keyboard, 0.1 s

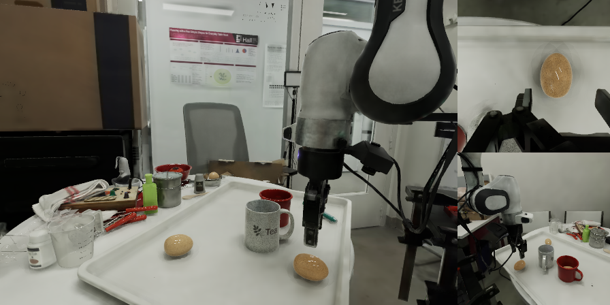R 160 232 424, 0 100 -1, -45 -1 -89, 69. Camera 326, 0 18 98, 100 -1 0

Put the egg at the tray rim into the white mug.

> f3 x1
